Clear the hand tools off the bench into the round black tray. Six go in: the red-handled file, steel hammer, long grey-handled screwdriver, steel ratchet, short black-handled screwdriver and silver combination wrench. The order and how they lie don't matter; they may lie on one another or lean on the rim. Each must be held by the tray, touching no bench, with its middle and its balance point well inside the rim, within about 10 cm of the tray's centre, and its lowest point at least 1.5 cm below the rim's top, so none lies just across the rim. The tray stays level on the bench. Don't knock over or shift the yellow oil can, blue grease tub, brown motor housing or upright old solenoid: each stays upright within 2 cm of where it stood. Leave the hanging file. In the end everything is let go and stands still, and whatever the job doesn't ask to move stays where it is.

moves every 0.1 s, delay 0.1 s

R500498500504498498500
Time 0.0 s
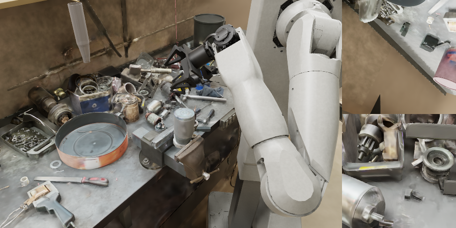C536 R503676556408538513514500599089e659662530 L497602443422561514519544412089e564627348

R501494499508496497500
R501491499513493495500
R500487499515491494500
R500486499516490493492
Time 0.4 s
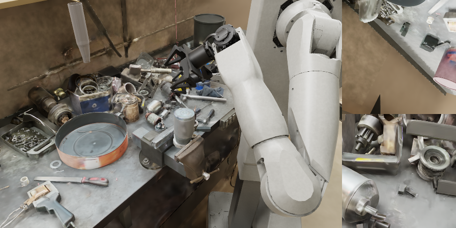C536 R504675557411544512506485599089e659662539 L497602443422561514519544412089e564627348

R500486500516489494492
R500487498516489494492
R501488500516489494500
R500487499515488494494
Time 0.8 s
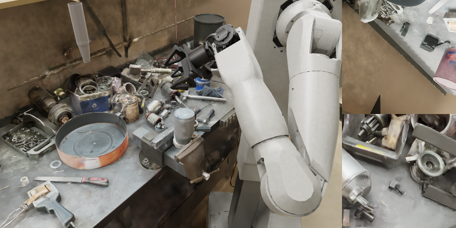C536 R504671557414551510490464593078e657660558 L497602443422561514519544412089e564627348

R501486500516488494500
R500486500516488494494
R501487499516487494500
R501487500516486494494
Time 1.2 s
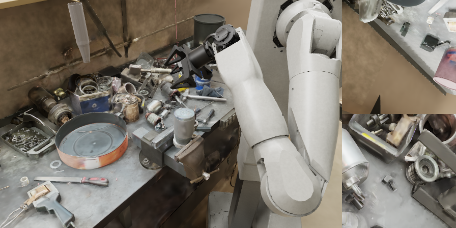C536 R504666557418557508472448581070e652655578 L497602443422561514519544412089e564627348

R501486500516486494500
R501485500517485493494
R501485500518484493500
R501484501518483493494
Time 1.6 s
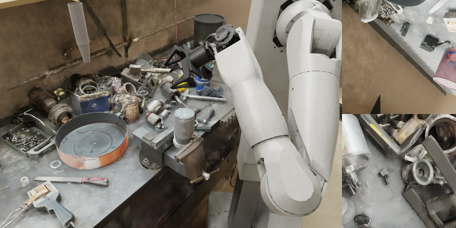C536 R504663556422562505455439565062e644646598 L497602443422561514519544412089e564627348

R502484501519482493500
R503485501519481493494
R504485500520480492500
R505486500520480492494
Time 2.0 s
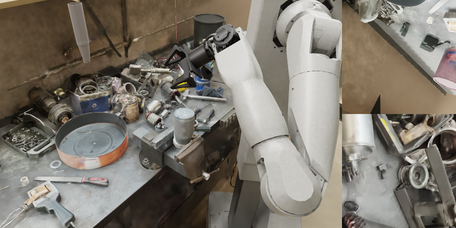C536 R505659556427568502440434545055e635634613 L497602443422561514519544412089e564627348

R506485500520479492500e477475524
R506485500520479492493e481481517
R507488495517481493495
R509491491513483493494
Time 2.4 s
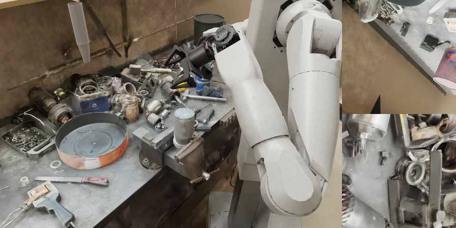C536 R508657554436577501424436514046e627624623 L497602443422561514519544412089e564627348

R505488496512484495500e483485511
R505489495511484495500e487493505
R508495489510484494500
R512498487510484493500
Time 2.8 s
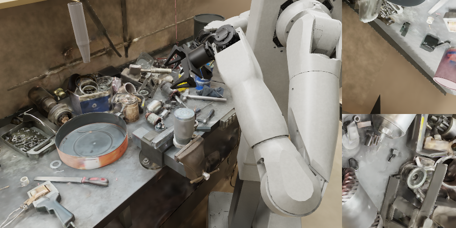C536 R512654552444583500418445486042e620618627 L497602443422561514519544412089e564627348

R508492491510484495500
R508493491509484495500
R510496489509484494500
R513498487509484493500
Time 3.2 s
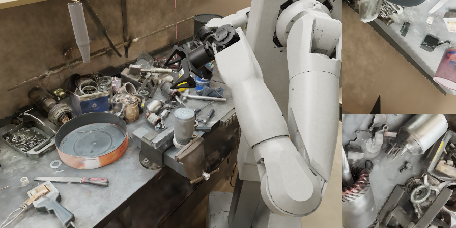C536 R516653548453588500419457461042e614617628 L497602443422561514519544412089e564627348

R512496486508483493500
R512497484506483493500
R514498484506483493500
R516500483506483493500
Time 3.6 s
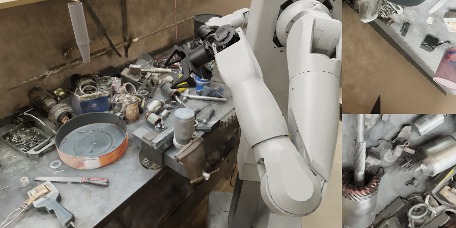C536 R521653544463593500427471438042e608618627 L497602443422561514519544412089e564627348

R516500482506483492500
R516500482505483492500
R514499481504483493500e478500497
R515500483504482492500e477495499
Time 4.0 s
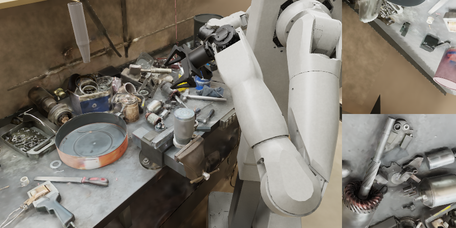C536 R528654537475597499440484422042e602621625 L497602443422561514519544412089e564627348

R515498485505481492500
R513496485504481493500
R514499482502482493500e476498496
R518502482502482491500e475493498
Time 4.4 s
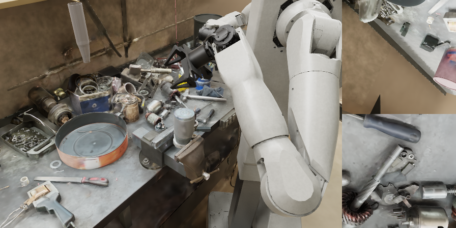C536 R535655531488599499460494409042e594620624 L497602443422561514519544412089e564627348

R513498486502481493500e474491498
R505495491502487497500
R505497491501490497500
R509501491500490495500e484491500
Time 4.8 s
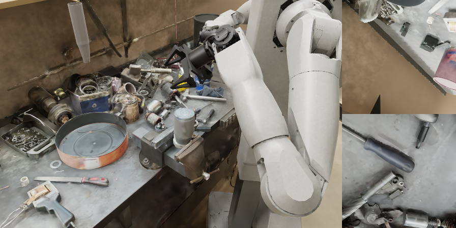C536 R539654527495600500478499403042e587618624 L497602443422561514519544412089e564627348

R510502490500490495500e482486502
R504497493500492498500e481484502
R498496498500495500500
R501498498500495499500
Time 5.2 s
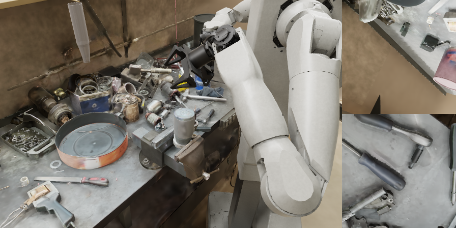C536 R541654524500600499488499401042e582614624 L497602443422561514519544412089e564627348

R507501496501494497500e488488501
R508502494501493496500e483485501
R503498494500493498500e482483501
R497496497500496501500
